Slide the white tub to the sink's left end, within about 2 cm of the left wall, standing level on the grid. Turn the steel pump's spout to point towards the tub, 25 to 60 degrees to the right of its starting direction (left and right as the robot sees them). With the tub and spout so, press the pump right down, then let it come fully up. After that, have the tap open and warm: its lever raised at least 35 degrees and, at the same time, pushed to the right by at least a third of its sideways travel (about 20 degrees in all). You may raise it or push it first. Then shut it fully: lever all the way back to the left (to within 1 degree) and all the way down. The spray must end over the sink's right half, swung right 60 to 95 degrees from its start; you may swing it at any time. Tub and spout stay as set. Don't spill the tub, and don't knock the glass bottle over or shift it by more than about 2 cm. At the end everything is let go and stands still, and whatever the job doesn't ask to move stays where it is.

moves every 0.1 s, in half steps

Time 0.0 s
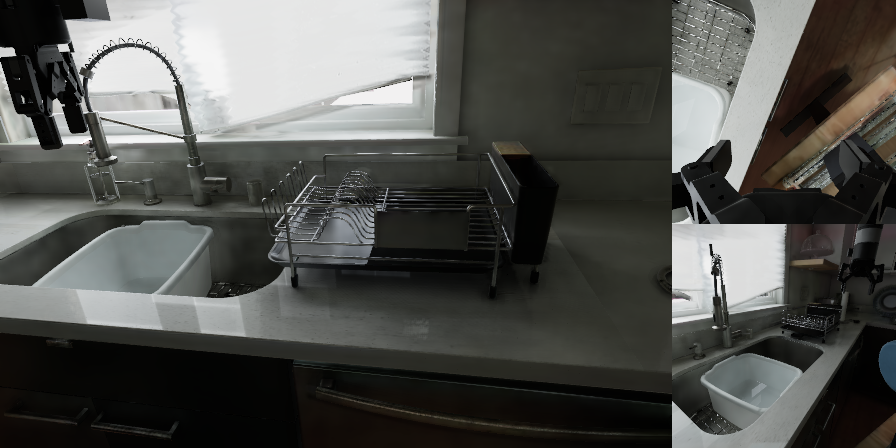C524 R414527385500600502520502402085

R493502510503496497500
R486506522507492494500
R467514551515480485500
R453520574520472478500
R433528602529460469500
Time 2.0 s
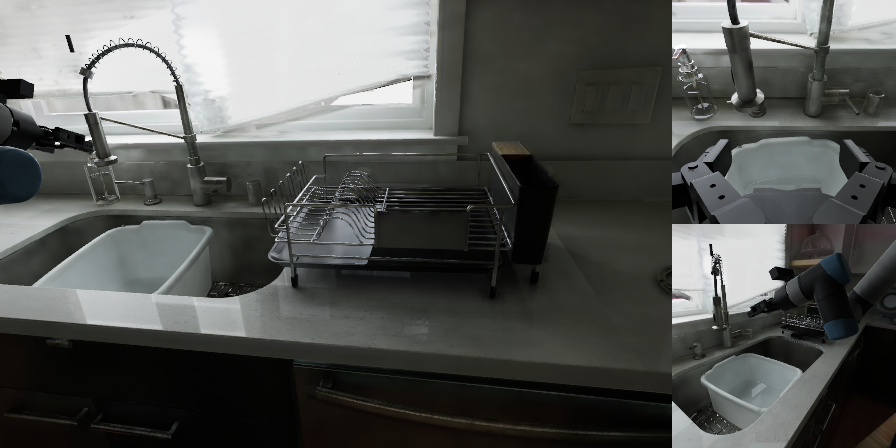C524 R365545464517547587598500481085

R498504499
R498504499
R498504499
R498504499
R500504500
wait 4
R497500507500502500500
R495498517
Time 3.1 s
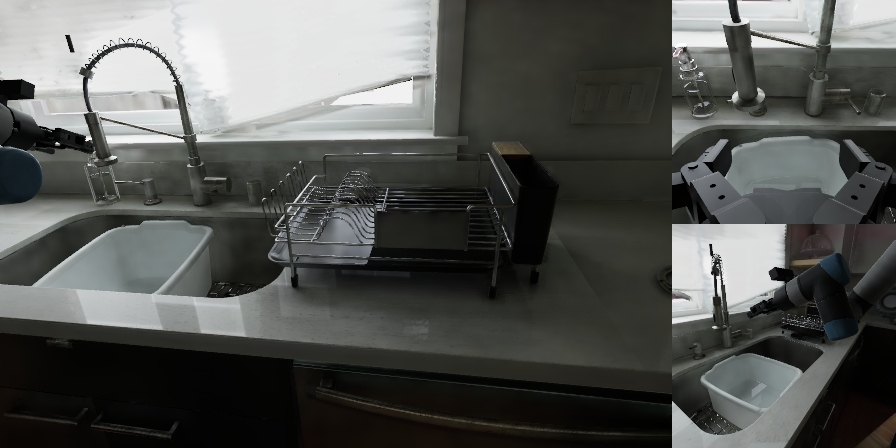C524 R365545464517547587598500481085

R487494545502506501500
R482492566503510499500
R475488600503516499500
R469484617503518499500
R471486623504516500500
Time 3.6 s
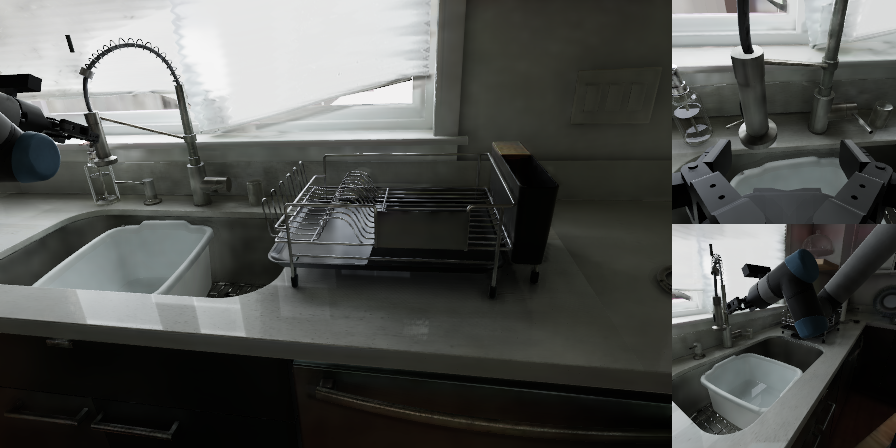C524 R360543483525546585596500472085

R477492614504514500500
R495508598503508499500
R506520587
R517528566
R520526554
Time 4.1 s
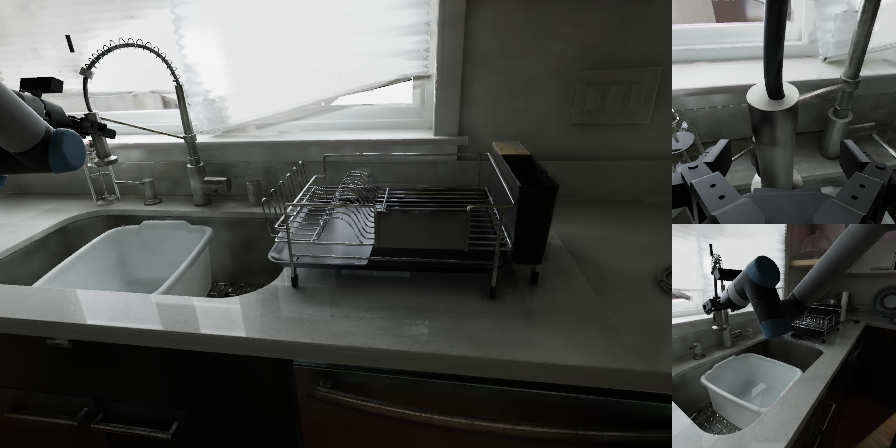C524 R360546503529544585594500467085

R529516519
R535506493
R545498467500498500500
R549496462502496501500
R559494454502494501500
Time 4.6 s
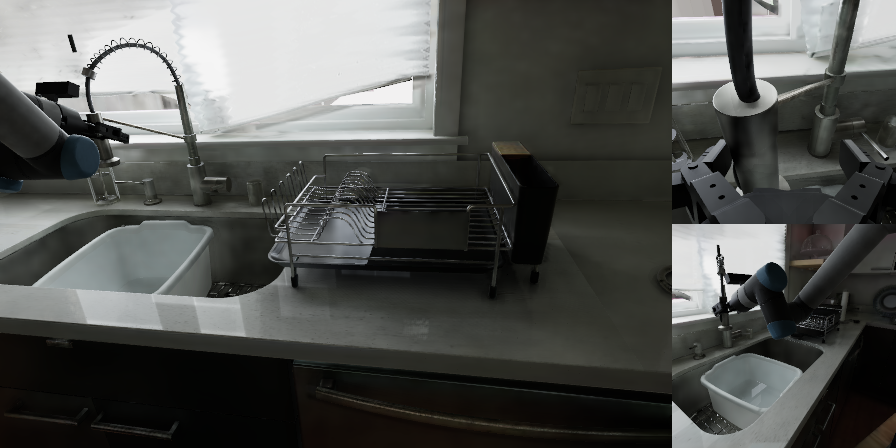C524 R368548500528545585595500469085

R564494451503494499500
R582492446501492498500
R596494443501492498500
R612492448500490500500
R615492456502490501500
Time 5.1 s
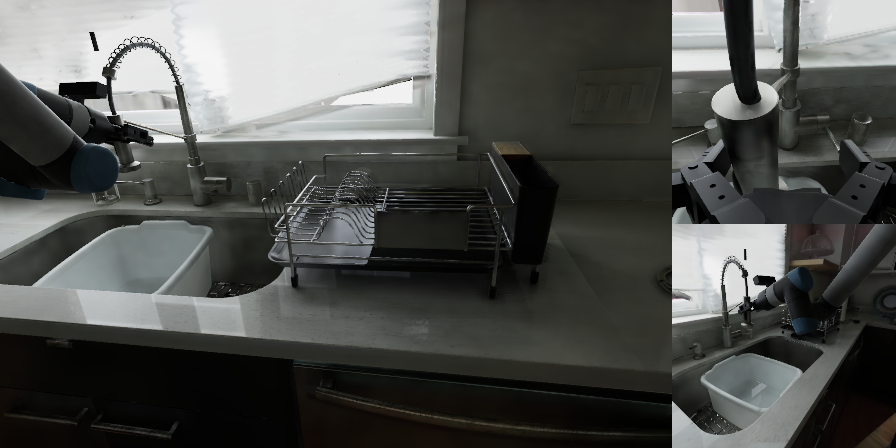C524 R388548488522545587597500475085

R619492471502490501500
R620494479503492499500
R622494496501492498500
R622494504501490498500
R621496522500490500500
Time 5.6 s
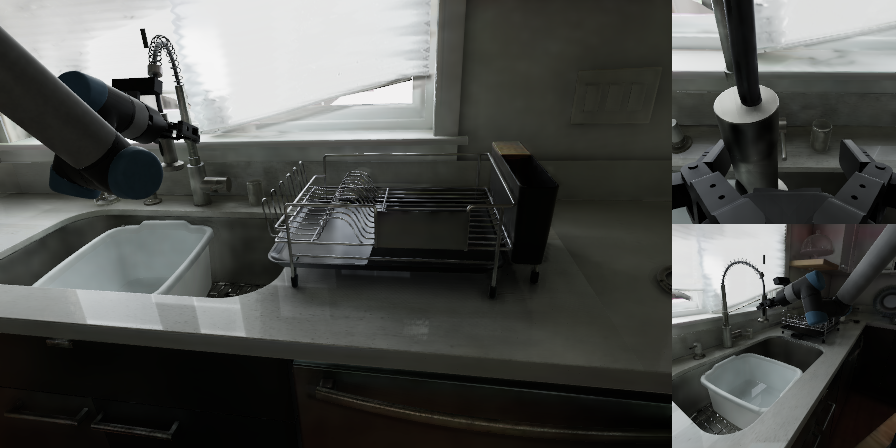C524 R415548486515544588599500483085

R618498529500490500500
R602498537500492500500
R586498537500492500500
R559498530
R541498520
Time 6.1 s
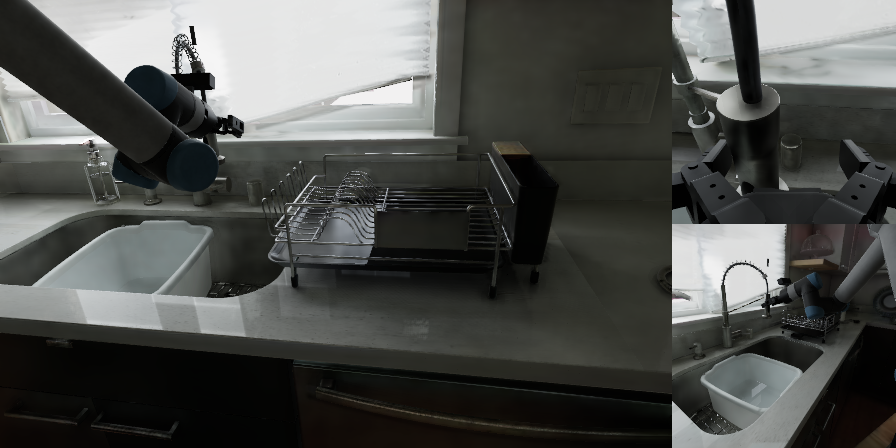C524 R434547493510545589599500489085

R518498508
R509498504
hold
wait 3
R498500488
R493500475
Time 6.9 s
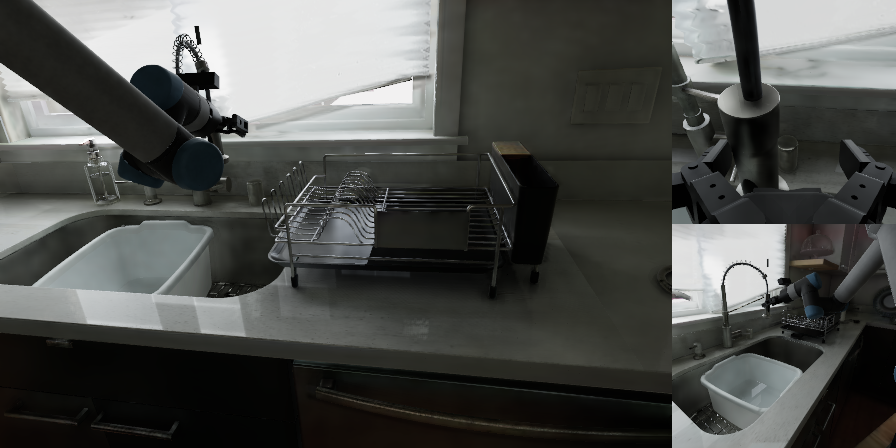C524 R435548493510545589599500489085

R484500441
R475498415
R464516406496500500500
R456532416488500502500
R440572437475502502500
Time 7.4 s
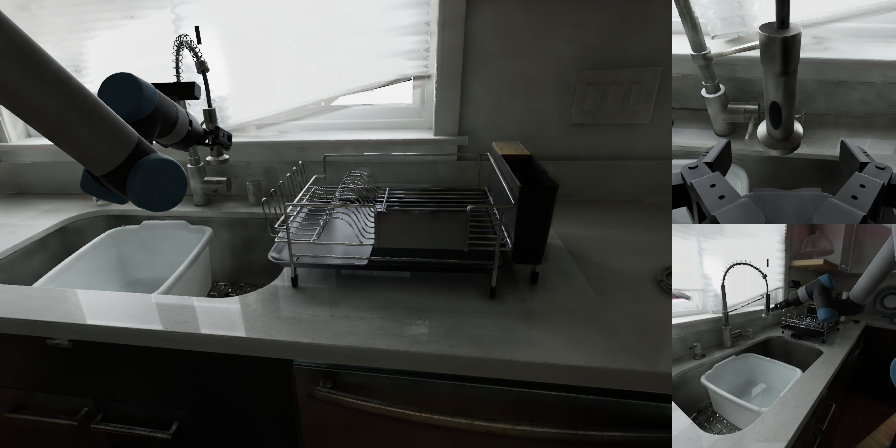C524 R429552476510549587599501488085

R432596451465506505500
R422620464458506506500
R421622466458506506500
R419624465458506506500
R421628466456506505500
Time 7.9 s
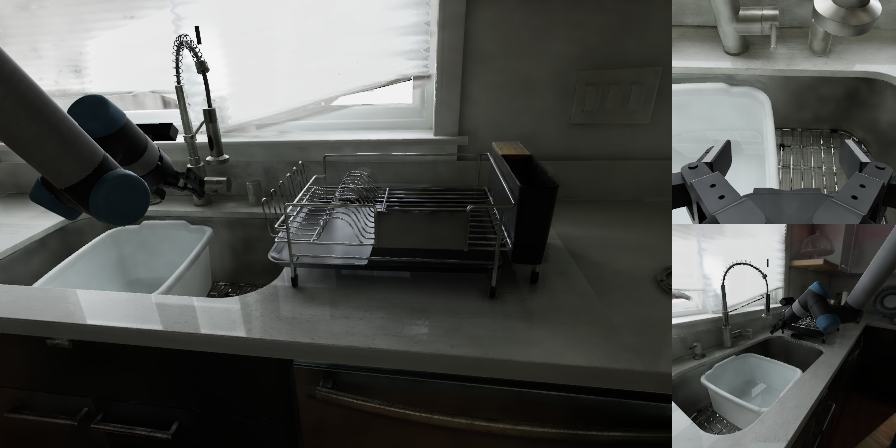C524 R412579468511574567599501483085

R426616469460506507500
R434604472465504507500
R454570480476504505500
R469548487484502502500
R485520494494500499500
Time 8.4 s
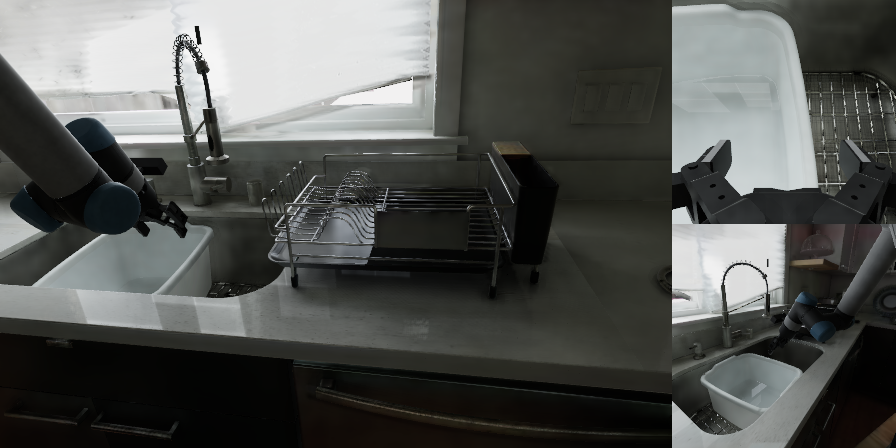C524 R402596463510586549598500480085

R493510497
hold
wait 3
R497506501
R497512501
R500528504497500501500
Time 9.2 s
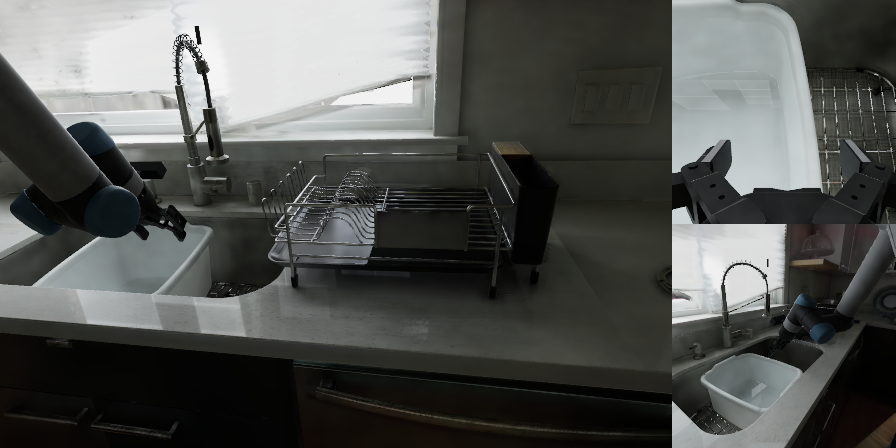C524 R401599463510587549598500481085

R501540507
R502560512
R502572512497500501500
R503576514
R505570513496502500500
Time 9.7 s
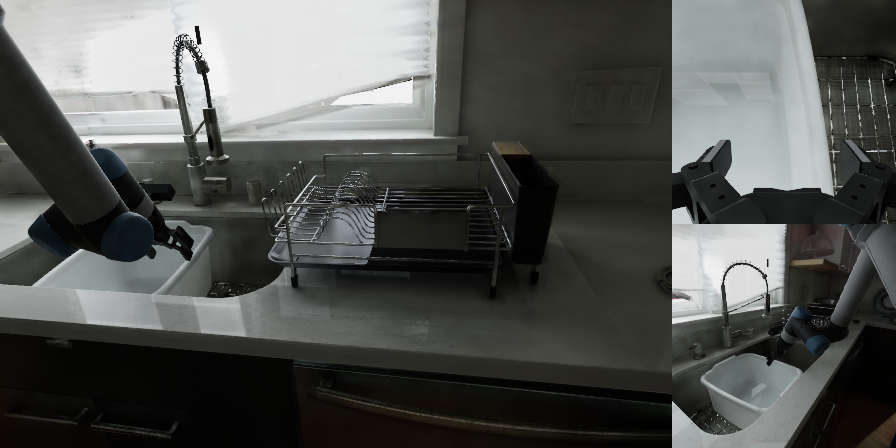C524 R401613466509588547598500480085

R499550513
R494534508
R486516507
R482510507
R479502508
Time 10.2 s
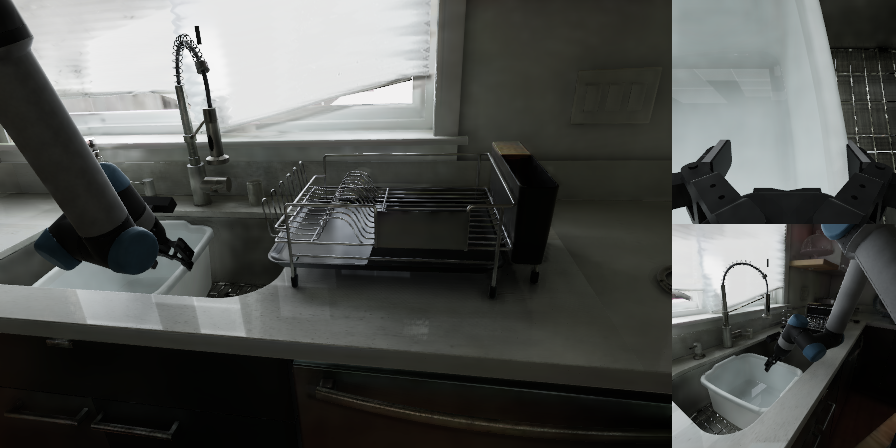C524 R399619467510588546598500480085

R477500508
R473498508
R464498508
R451498512
R442498512
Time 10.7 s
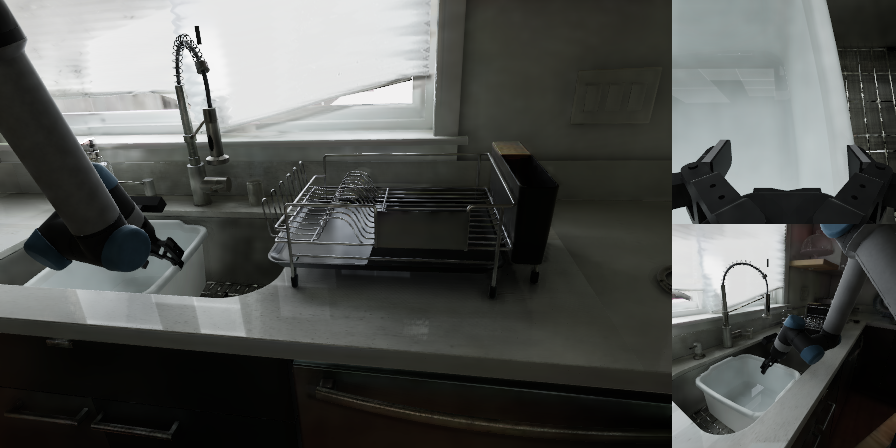C524 R392619469510588546598499479085

R435500514
R434500513
R433500515
R435498516
R437500514
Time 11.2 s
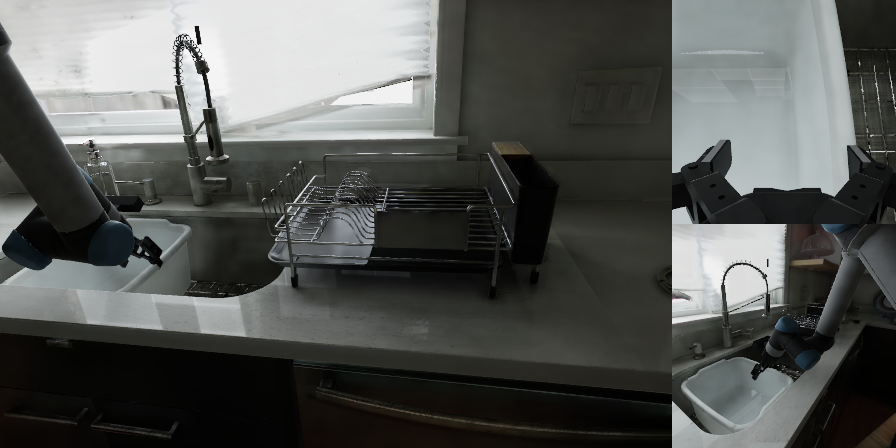C524 R379619471510588546598499479085

R441500512
R452500510
R464500508
R476500505
R481500505
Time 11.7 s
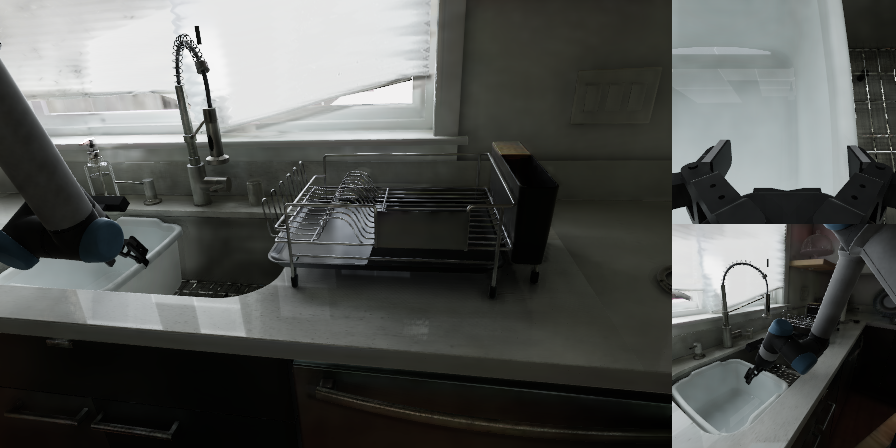C524 R371619473510588546598499479085

R483500504
R483500504
R483500504
R482498506
R485498504
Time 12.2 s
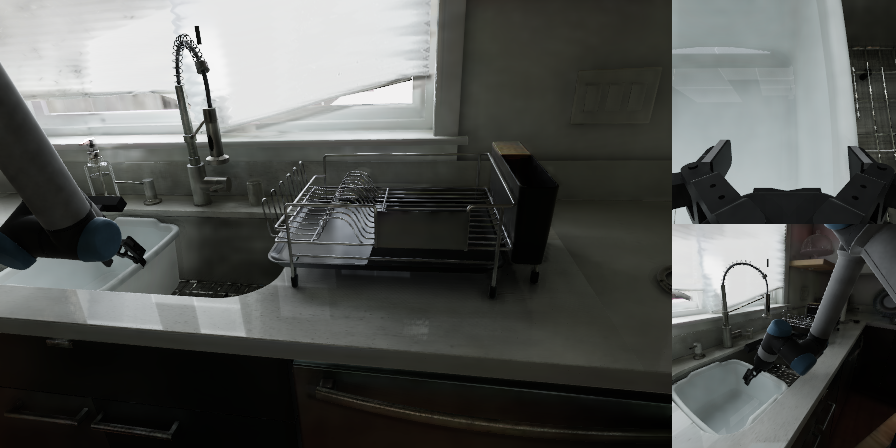C524 R370619473511588545598499479085

R485498504
R488498503
R488498503
R489498504
R489498504
R489498504
R489498504
R489498504
R489498504
R489498504
R489498504
R489498504
R499490502
R509484499
R514462502
R516448503
R504412515
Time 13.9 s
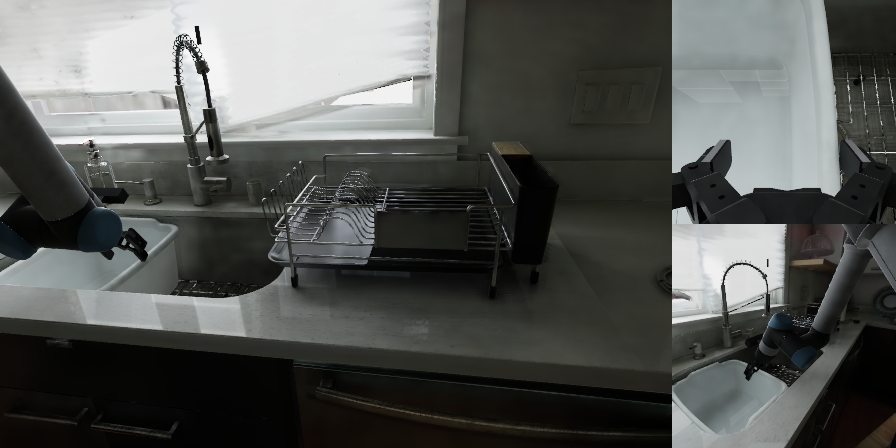C524 R372613473510589545598500480085

R496390524
R476382555507508499465
R469392578512516497465
R456406603515522496465
R454410613516524494480
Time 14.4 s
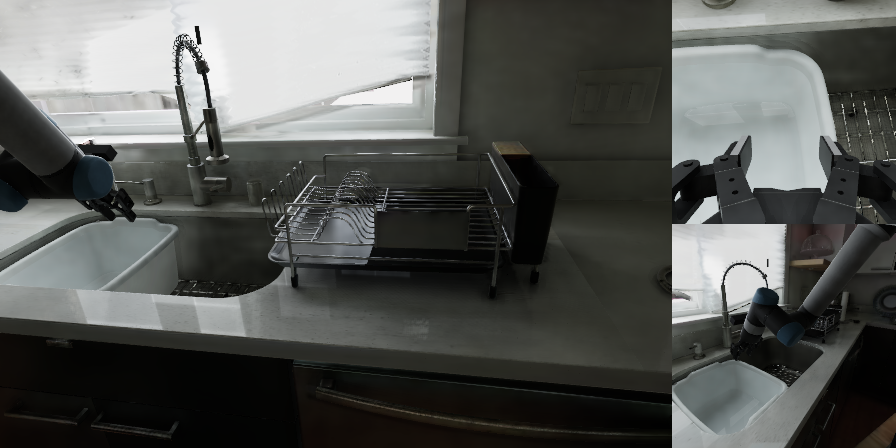C524 R366590488516585550595499470052

R450416618518526494500
R450420616518526494500
R454430602515524496500
R459438591513520495500
R471458562509514495500
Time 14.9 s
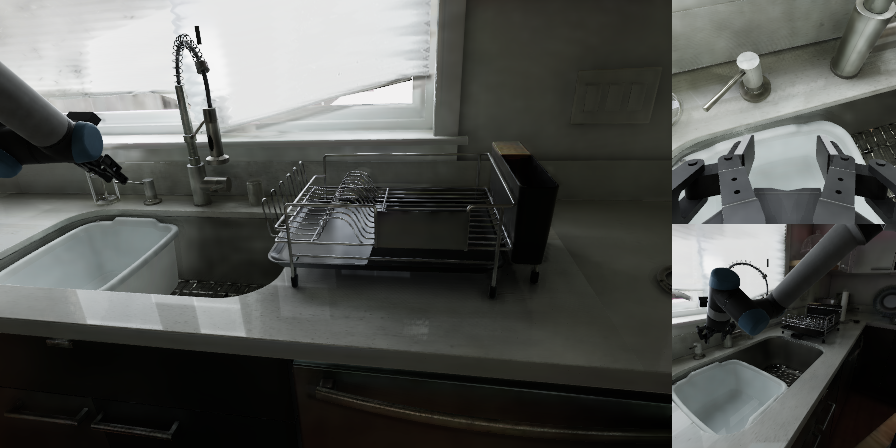C524 R356574511529578555588500453050

R482470542505510498500
R493488517
R494494508
hold
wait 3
R499504513
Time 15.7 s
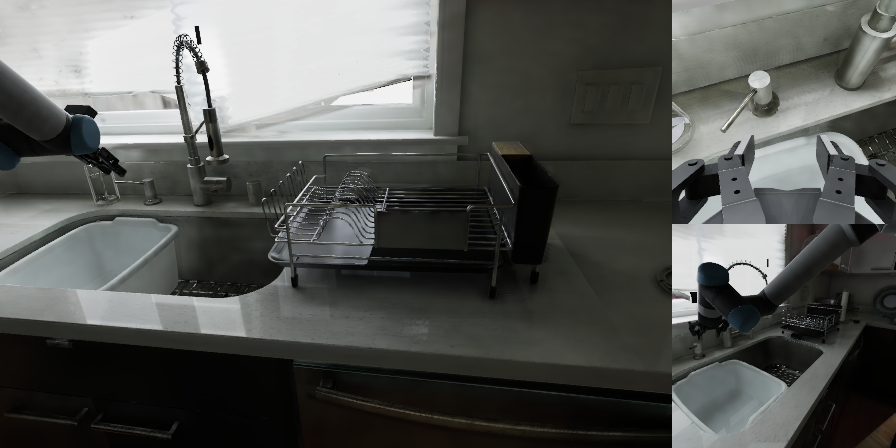C524 R355572515531577555587500450050

R497506523497502501500
R492512553495508502500
R487516575491514505500
R487526590491516505500
R486530588491516505500
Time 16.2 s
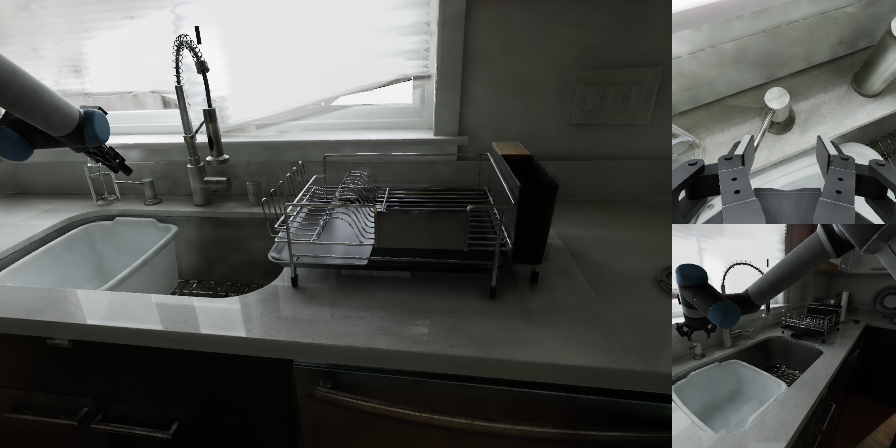C524 R353576529534581549583500444050

R492546560494510504500
R494556534497506503500
R499564506
R501560503500498500500
R514540487500484500500
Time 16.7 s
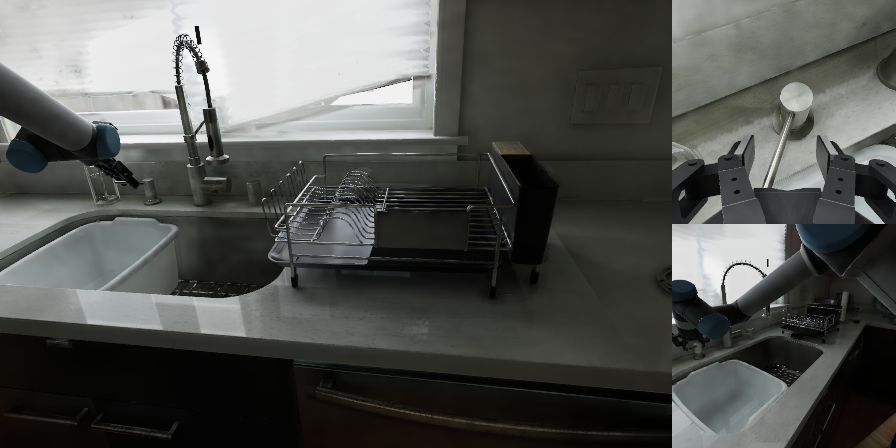C524 R352588535533582546581500442050

R525522472500472500500
R541504465500462500500
R548496468502460501500
R551494478502464501500
R548492484500468500500
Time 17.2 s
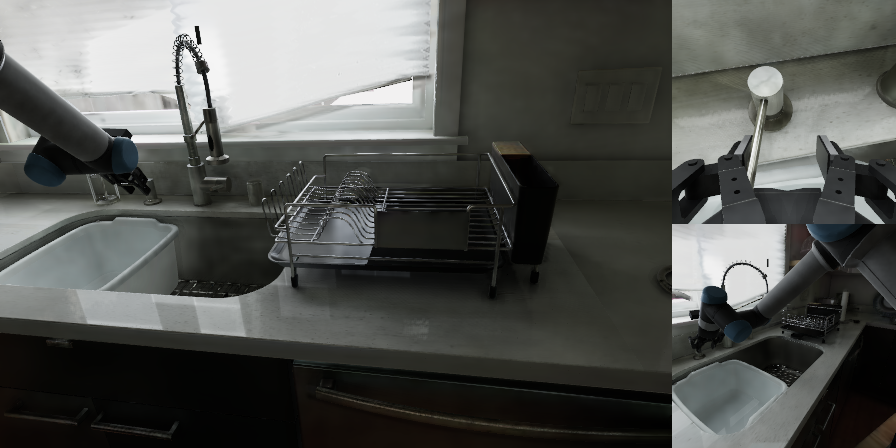C524 R361590529519582554594500466050

R528484495500480500500
R514476497500490500500
R497450501
R495430502
R491426520503500499468
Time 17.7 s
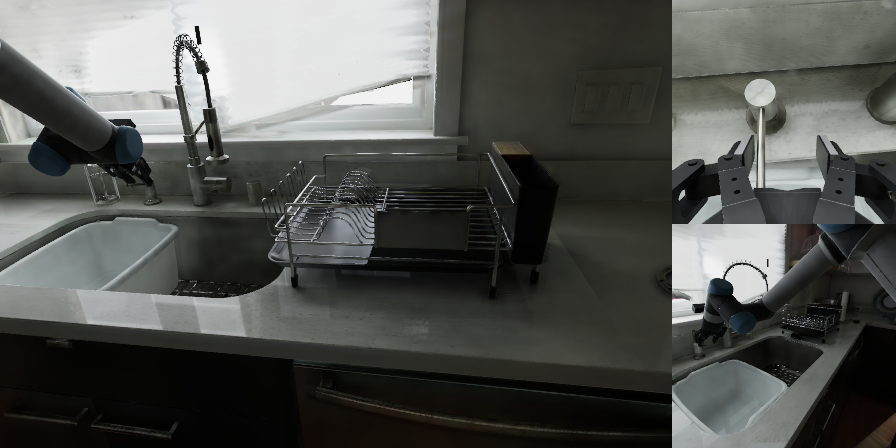C524 R362583529516583554596500472049

R491438535503500499468
R493460562503500499469
R494478576500500500484
R495500572
R498510556
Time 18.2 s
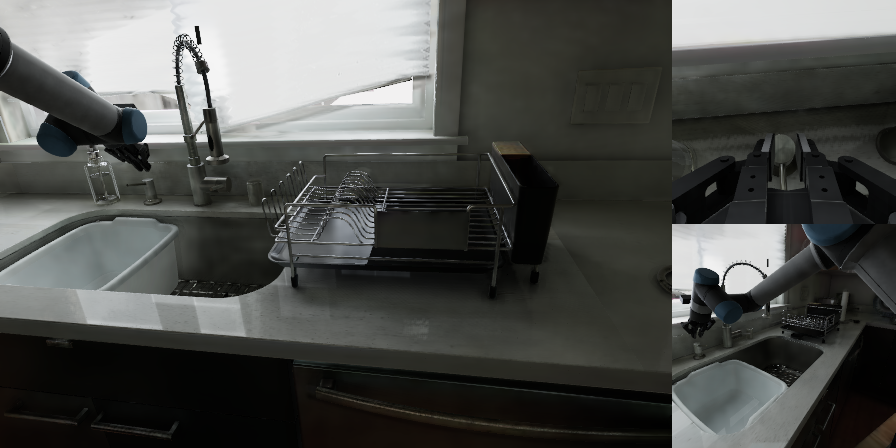C524 R361577542516582555596500472018

R499522528
R501526513
R500520500
R500510500
hold
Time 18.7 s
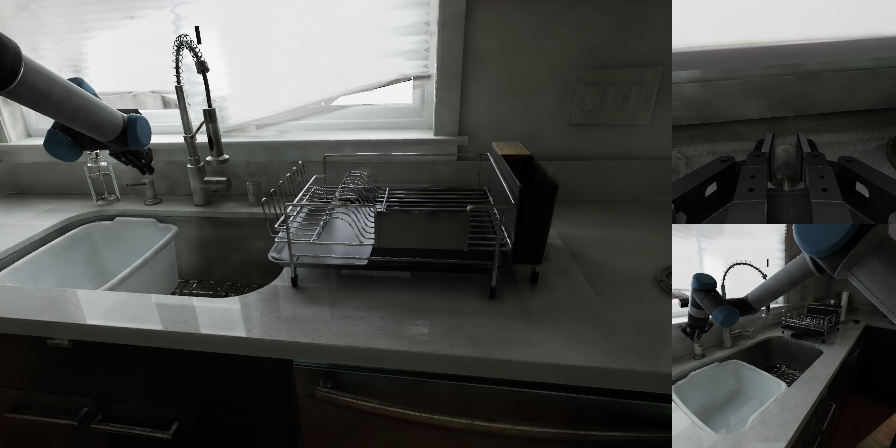C524 R361580545516582555596500472018

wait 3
R500508500
R499512497
R499522497
R499526497
R499526497
R500524496
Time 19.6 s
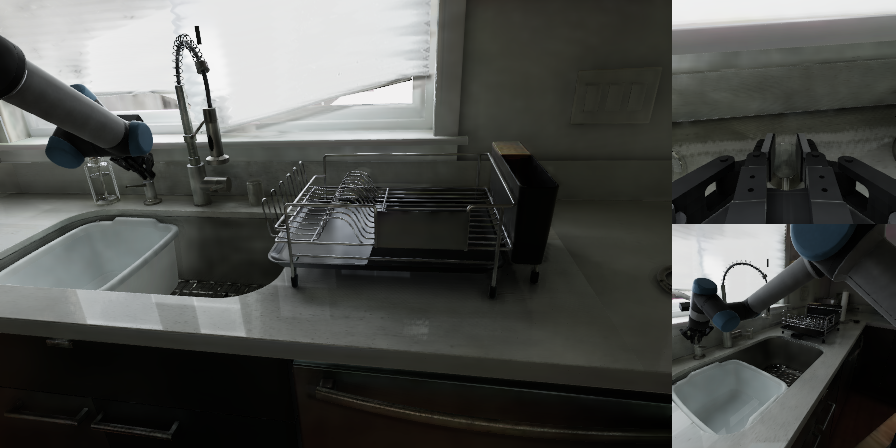C524 R361584545516582555596500472018

R500524496
R500524496
R500524496
R499524493
R499520493
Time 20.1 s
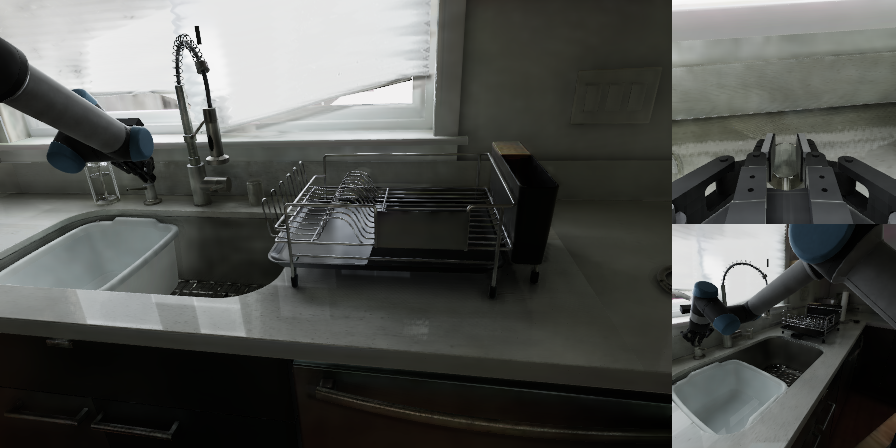C524 R361586545516581556596500472018

R499518493
R499518493
R499518493
R499518493
R499518493
R499518493
R499518493
R499518493
R499518493
R499518493
R499518493
R499518493
R500508496
R500498496
R500486496
R499474497
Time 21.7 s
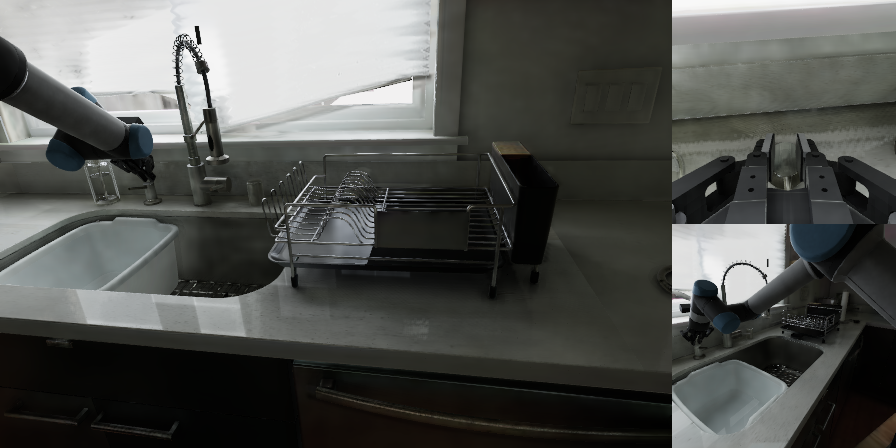C524 R361585545516582555596500472018

R500458496
R501446494
R505442478503500499508
R513446464504500495508
R531462426506502485508
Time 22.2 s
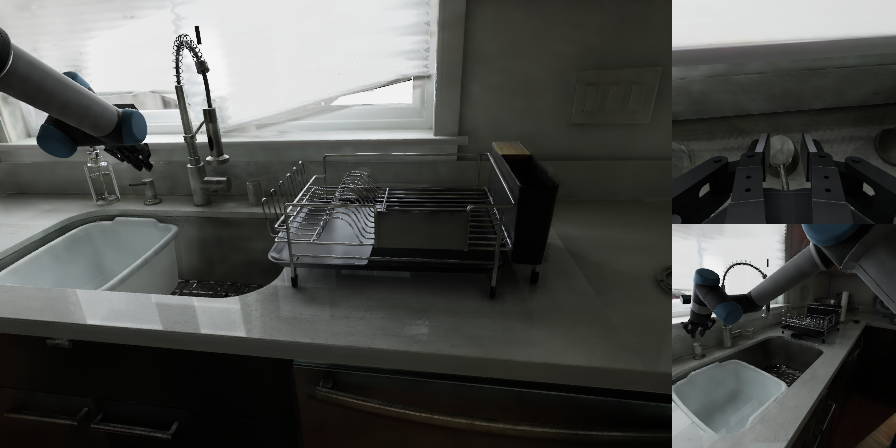C524 R362576540518581556596498472026

R547472400509502480500
R563484379507502473500
R569482379506500470500
R586488395498492458500
R598492409491486450500
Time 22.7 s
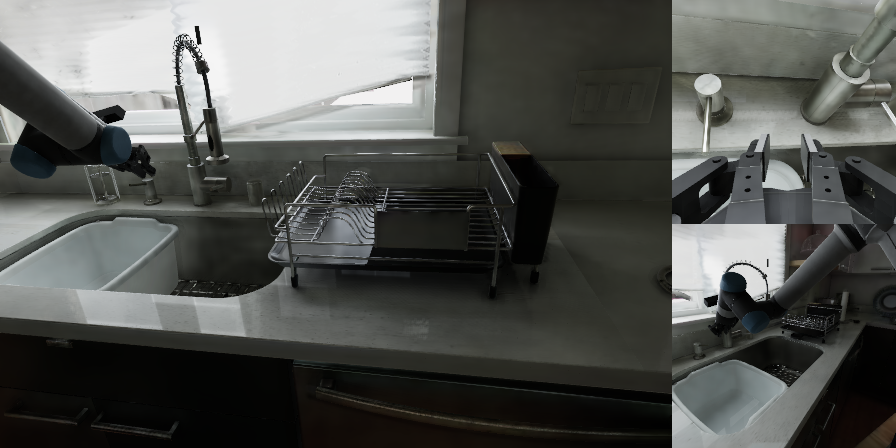C524 R376574515535573558593475474026

R617500435478478439500
R626502445473474432500
R622504463472472434500
R610506467473476441500
R577506478481484459500
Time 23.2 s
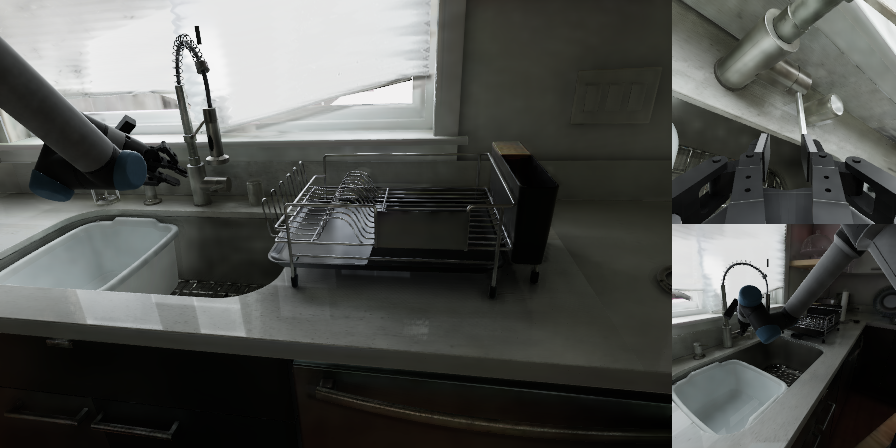C524 R402575505558561554573432499026

R553504483486490472500
R523504492494496489500
R511502496
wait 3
R506504502
R510508507
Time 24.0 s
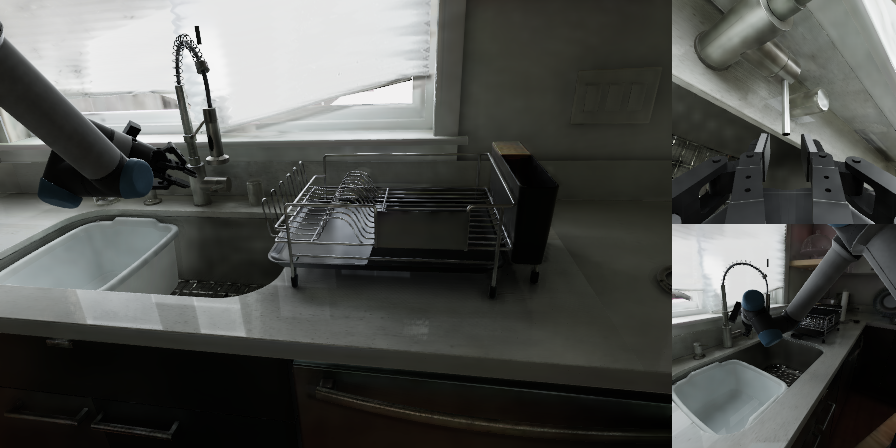C524 R407576504561559553567426505026

R523518518
R532526527
R543534536
R548538540
R545534537
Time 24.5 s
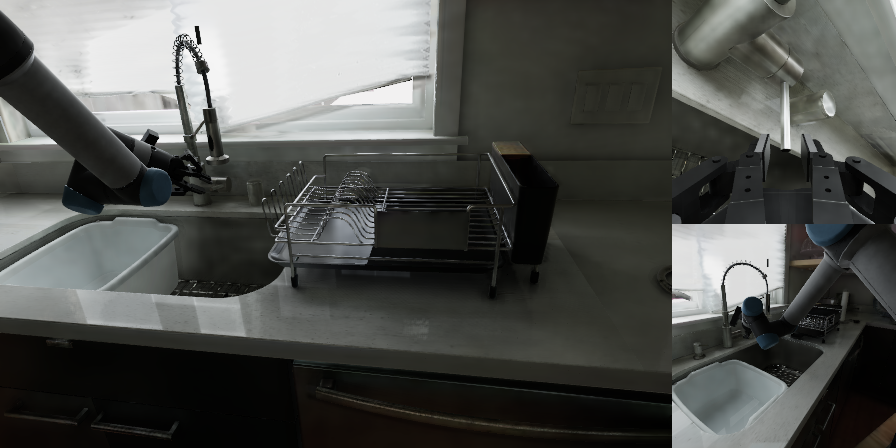C524 R414583510561559553567426505026

R539528532
R531518524
R527510523500498500500
R526498515491490490500
R525490513486482483500
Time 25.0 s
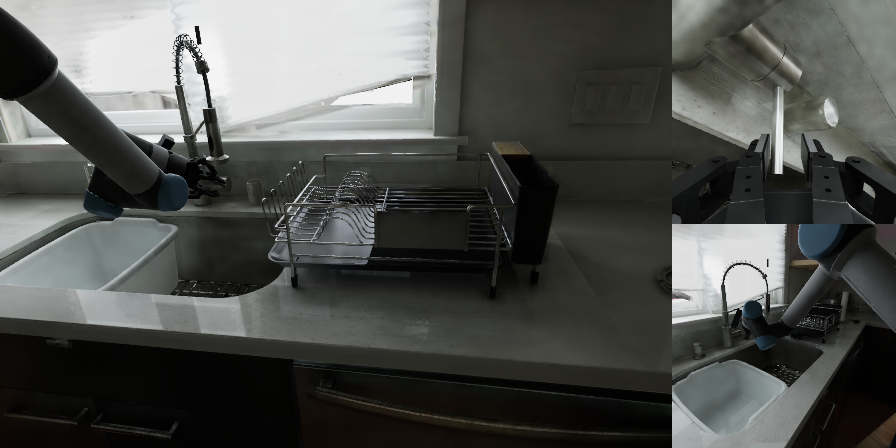C524 R421586515561559553565424509026

R529484514476474470500
R530484517472468464500
R522476520466464453500
R514470519465462446500
R506464522464462441500
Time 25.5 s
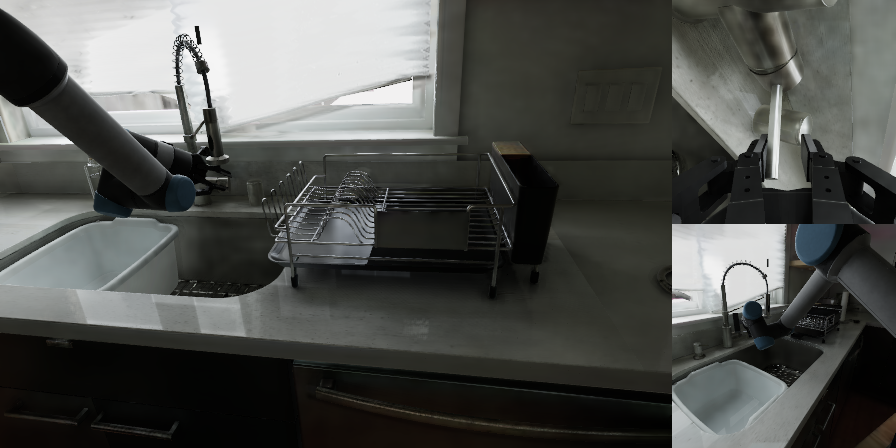C524 R425582518565551556531415542026

R501464522463462439500
R498466525462464436500
R495466526463466434500
R494470530462470436500
R493470532462472436500
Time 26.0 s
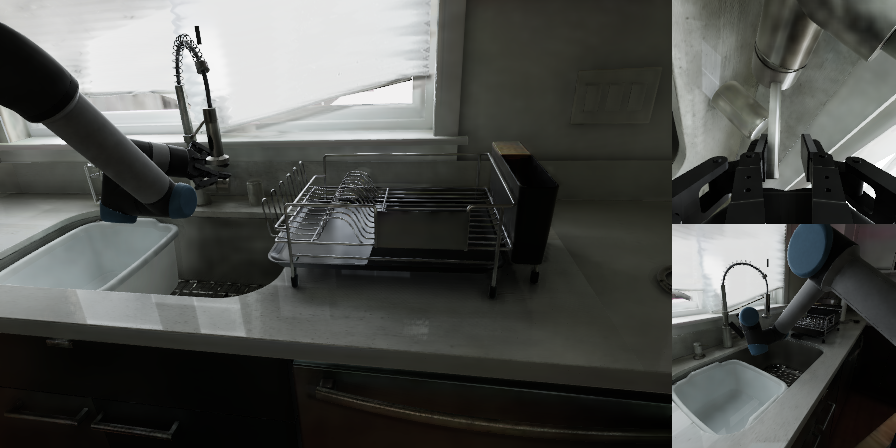C524 R424576523571535561476431568026

R493478527469480450500
R493482521477486462500
R495490511490494483500
R497492507497496492500
R497496503
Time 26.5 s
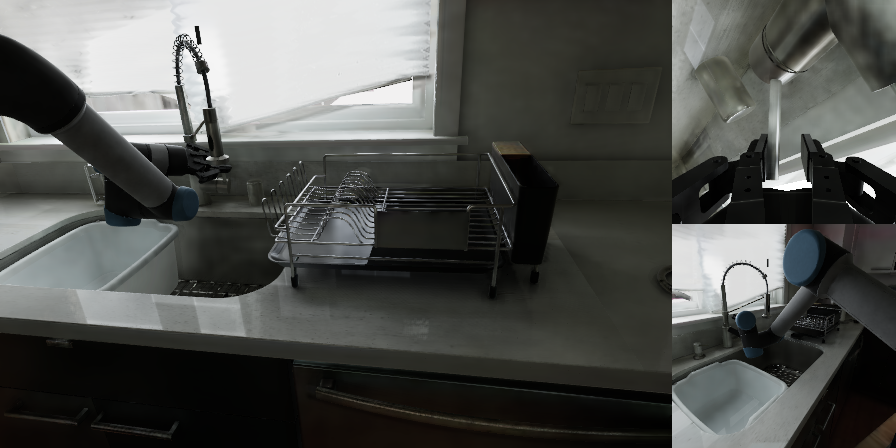C524 R424573526573528563457447573026

R497496503
R497496501
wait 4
R501500498
R505504493502500501500
R509512484504502506500
R515518476507504509500
R513526471521514533500
